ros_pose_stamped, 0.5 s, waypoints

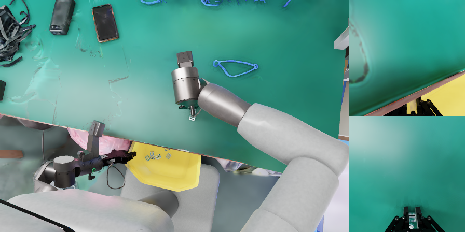R 390 -82 13, 6 2 -100, 30 -95 0, 12. L 194 118 -91, 39 -56 -73, -16 -82 55, 14. Camera 175 -166 873, 19 16 -97, 21 -97 -12
right_pose: {position: {x: 0.3900, y: -0.0817, z: 0.0130}, orientation: {x: -0.988, y: -0.152, z: -0.030, w: 0.003}}
right_gripper: {position: 0.0120}
left_pose: {position: {x: 0.1938, y: 0.1181, z: -0.0914}, orientation: {x: 0.929, y: -0.019, z: 0.216, w: 0.299}}
left_gripper: {position: 0.0144}

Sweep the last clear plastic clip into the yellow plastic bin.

right_pose: {position: {x: 0.3172, y: -0.0834, z: 0.0112}, orientation: {x: -1.000, y: 0.007, z: -0.026, w: 0.001}}
right_gripper: {position: 0.0129}
left_pose: {position: {x: 0.1939, y: 0.1182, z: -0.0914}, orientation: {x: 0.929, y: -0.019, z: 0.215, w: 0.299}}
left_gripper: {position: 0.0000}
